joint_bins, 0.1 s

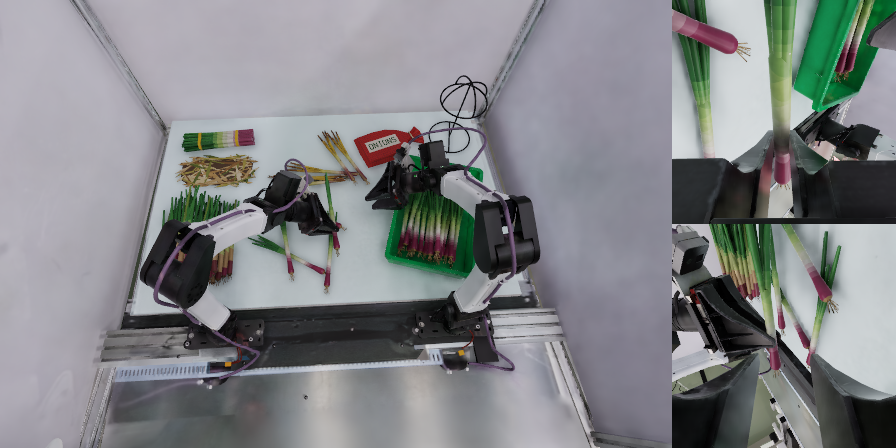R joints 8 98 61 -21 -54 34, 321 -106 138, 19 85 -49, -4 -49 -87, 42. L joints -32 94 52 -9 32 -53, 257 10 104, 18 -74 -65, 8 -64 76, 13. Camera -169 13 963, 45 -1 -89, -5 -100 -1

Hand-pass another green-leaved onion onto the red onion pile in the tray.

128 128 129 127 129 127 124 127 130 128 133 129 125 33
